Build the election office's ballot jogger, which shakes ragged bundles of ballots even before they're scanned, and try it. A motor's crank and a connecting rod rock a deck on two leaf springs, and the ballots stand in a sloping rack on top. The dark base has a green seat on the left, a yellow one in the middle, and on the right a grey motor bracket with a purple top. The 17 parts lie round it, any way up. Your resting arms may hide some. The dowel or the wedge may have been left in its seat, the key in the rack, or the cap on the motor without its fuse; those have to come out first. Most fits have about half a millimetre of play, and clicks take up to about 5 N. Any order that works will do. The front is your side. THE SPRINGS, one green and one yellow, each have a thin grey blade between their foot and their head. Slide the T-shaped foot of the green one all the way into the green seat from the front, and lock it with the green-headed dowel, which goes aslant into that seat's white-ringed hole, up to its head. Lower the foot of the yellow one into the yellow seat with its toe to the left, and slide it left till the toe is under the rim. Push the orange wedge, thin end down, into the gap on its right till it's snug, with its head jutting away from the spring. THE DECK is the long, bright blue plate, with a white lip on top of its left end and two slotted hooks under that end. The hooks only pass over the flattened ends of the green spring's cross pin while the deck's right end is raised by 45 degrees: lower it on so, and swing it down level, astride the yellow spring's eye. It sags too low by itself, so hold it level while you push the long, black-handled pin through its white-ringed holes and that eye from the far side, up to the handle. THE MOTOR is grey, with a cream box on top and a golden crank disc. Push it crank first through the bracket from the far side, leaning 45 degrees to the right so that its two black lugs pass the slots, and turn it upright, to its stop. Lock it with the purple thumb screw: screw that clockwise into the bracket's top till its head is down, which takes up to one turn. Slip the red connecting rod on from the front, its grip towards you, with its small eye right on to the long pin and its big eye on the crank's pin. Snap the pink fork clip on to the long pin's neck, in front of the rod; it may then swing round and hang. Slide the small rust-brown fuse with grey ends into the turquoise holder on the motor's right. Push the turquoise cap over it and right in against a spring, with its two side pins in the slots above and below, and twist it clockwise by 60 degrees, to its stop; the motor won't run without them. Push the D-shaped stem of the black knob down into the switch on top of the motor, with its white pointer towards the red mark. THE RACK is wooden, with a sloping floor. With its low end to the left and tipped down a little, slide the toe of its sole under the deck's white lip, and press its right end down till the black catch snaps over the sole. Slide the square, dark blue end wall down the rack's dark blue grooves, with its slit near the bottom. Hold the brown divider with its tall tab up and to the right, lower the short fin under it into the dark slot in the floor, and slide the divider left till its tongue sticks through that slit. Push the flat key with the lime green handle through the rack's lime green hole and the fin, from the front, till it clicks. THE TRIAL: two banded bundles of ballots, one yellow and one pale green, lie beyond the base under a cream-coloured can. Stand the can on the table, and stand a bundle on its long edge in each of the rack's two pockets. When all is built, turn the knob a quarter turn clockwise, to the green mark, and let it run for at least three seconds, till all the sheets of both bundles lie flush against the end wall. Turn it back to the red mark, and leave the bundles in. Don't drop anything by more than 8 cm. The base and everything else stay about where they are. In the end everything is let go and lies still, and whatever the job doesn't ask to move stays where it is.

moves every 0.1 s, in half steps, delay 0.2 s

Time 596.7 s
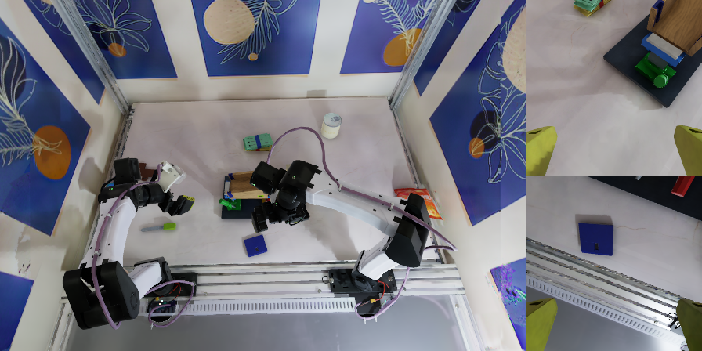C560 R502699320485599493594517531092 L433701354555570546566498424092

R443524480514512480500
R465518490514510485500
R472538498511506490500
R474558503512504494500
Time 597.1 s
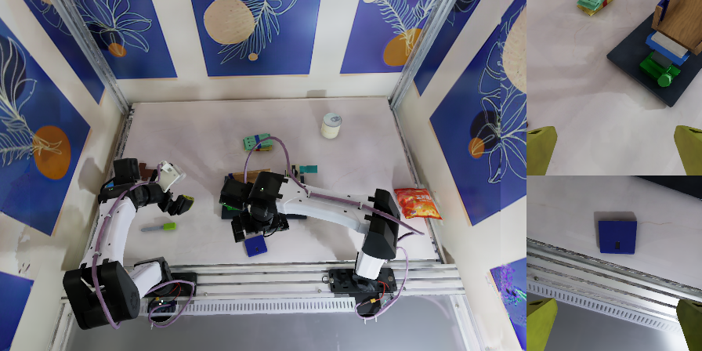C560 R490700314492600496596509528092 L433702355554570547566499425092

R465572503512500499500
R474592503509498495500
R482592505508500497500
R490582511508500497500
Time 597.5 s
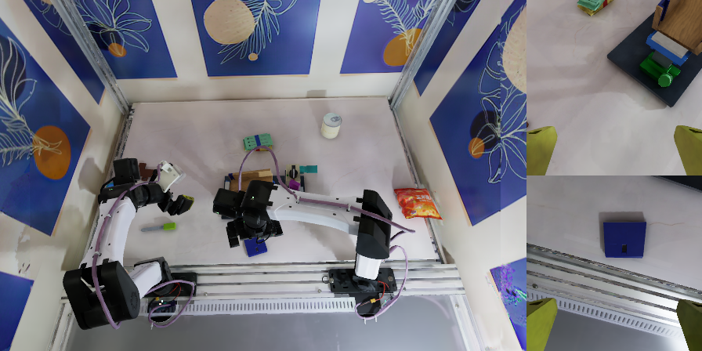C560 R487706313494600497596507527092 L433702355554570547566499425092

R490564511508500497500
R493554510508500497500
R498550510507500494500
R506550507506500492500
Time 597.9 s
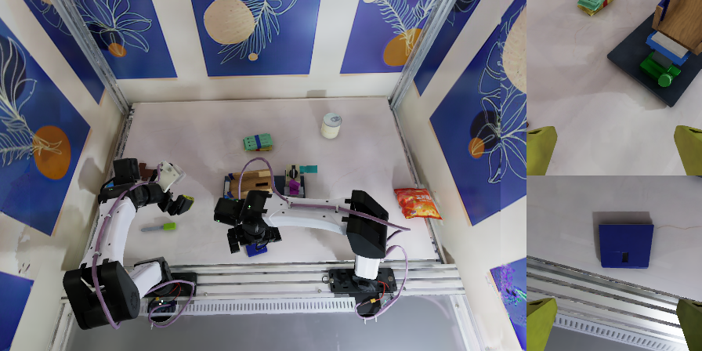C560 R487716312494600497596506528092 L433702355554570547566499425092

R507546508507500490500
R508544506507500490500
R507536508506500492500
R510534507507500490500
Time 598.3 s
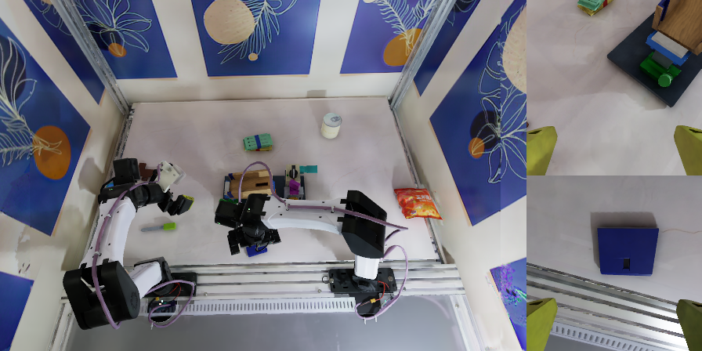C560 R487720312494600497596506528092 L433702355554570547566499425092

R513534506505500489500
R517536506504500486500
R517534506506500487500
R513530506505500489500
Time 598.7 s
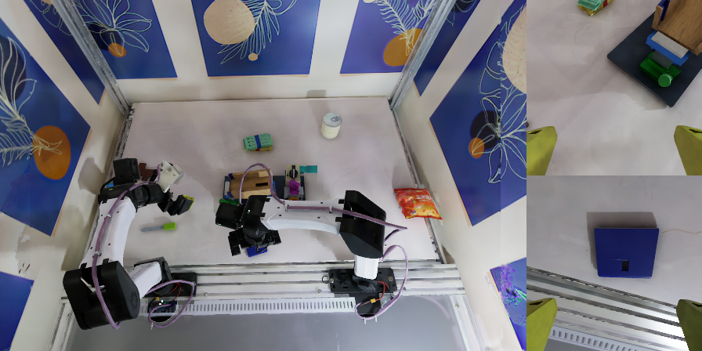C560 R488722312495600497596505528092 L433702355554570547566499425092

R510526507507500490500
R507524508506500492500
R507524508506500492500
R509524509506500492500
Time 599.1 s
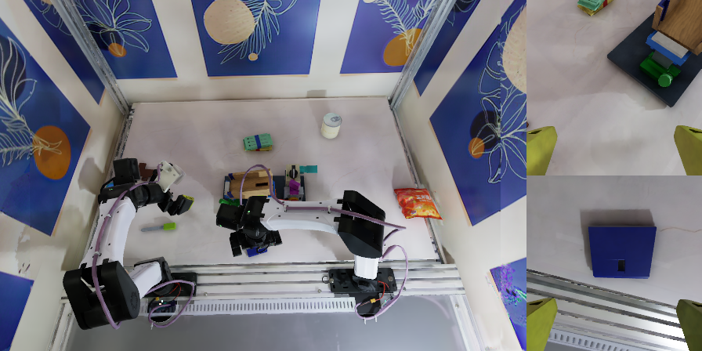C560 R488723312497600497596504528092 L433702355554570547566499425092

R508520506506500492500
R505512504504500495500
hold
hold
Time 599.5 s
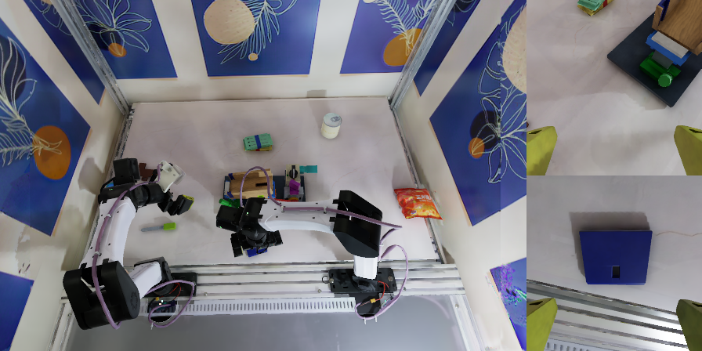C560 R489726313500600499596501528092 L433702355554570547566499425092

hold
R502500496
R502500496
hold
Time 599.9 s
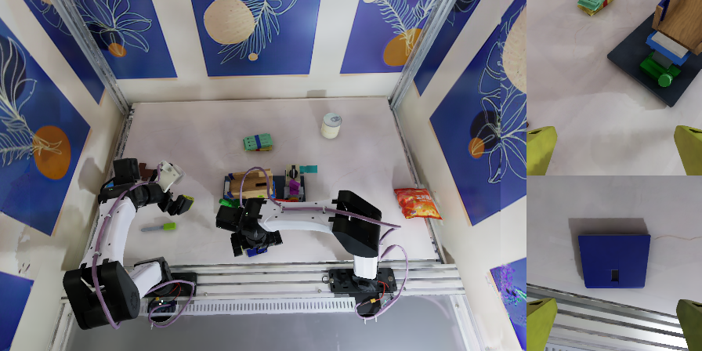C560 R489726313500600500596500528092 L433702355554570547566499425092

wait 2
R495502497502500501500
R488506497505498504500
R488516497506496505500
R489524499509496504500
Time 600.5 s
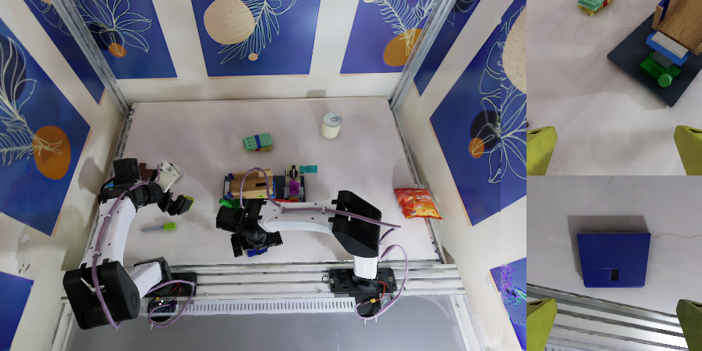C560 R489726313500600500596500528092 L433702355554570547566499425092

R492530503507498503500
R492530503505500503500
R491524505
R496522505
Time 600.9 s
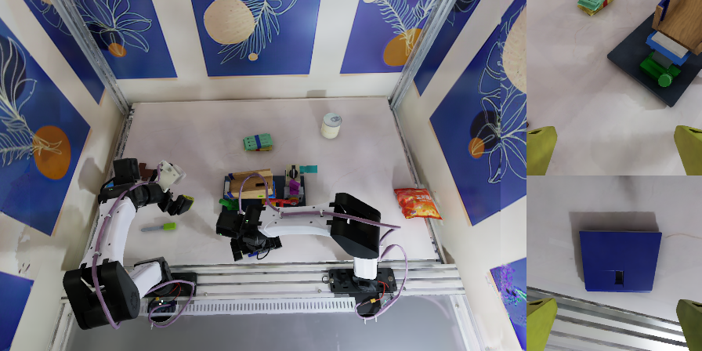C560 R489730312499600503595500530092 L433702355554570547566499425092

R497520505
R500520504
R501520507501500498500
R501520507
